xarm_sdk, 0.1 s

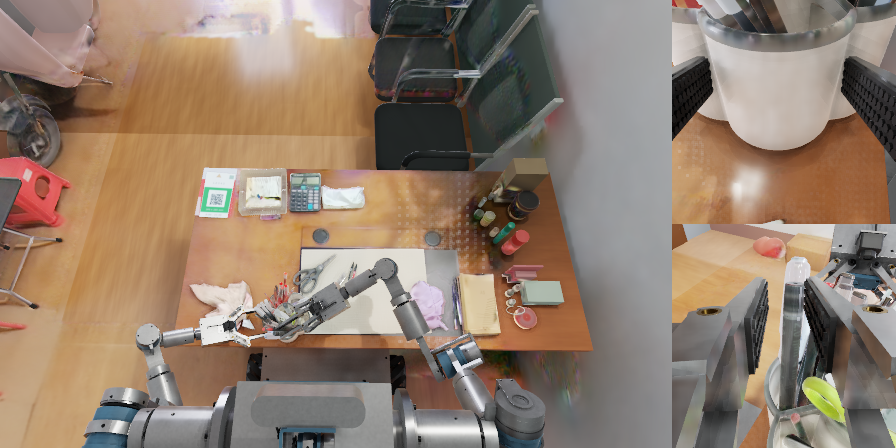R 250 119 158, -43 82 -37, 88 47 2, 22. L 298 182 51, 25 -91 -34, -96 -27 0, 74. Camera 55 -37 1365, 41 0 -91, 1 -100 0
right.set_servo_cartesian([250.3, 118.9, 157.7, 177.3, -68.1, 120.8])
right.set_gripper_position(197)
left.set_servo_cartesian([298.4, 181.9, 50.6, -179.7, -70.1, -74.7])
left.set_gripper_position(670)

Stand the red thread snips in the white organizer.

right.set_servo_cartesian([250.1, 119.0, 157.7, 177.3, -68.1, 120.8])
right.set_gripper_position(256)
left.set_servo_cartesian([298.4, 181.8, 50.6, -179.7, -70.1, -74.9])
left.set_gripper_position(503)
